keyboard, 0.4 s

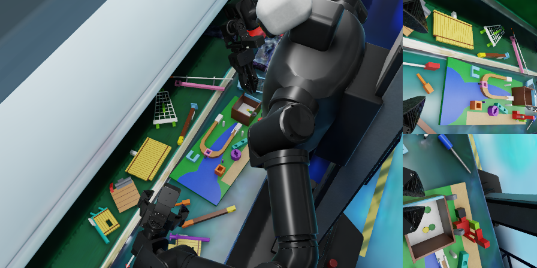R 195 1167 993, 33 80 -50, -76 -9 -64, 12. L -100 1088 507, 12 64 76, 91 24 -35, 87. Camera 1265, 0 83 56, 100 0 0

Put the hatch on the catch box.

R> d6 r10 w5 k7 e14 l2 x1 L> a19 f11 w8 k2 e10 j13 z5
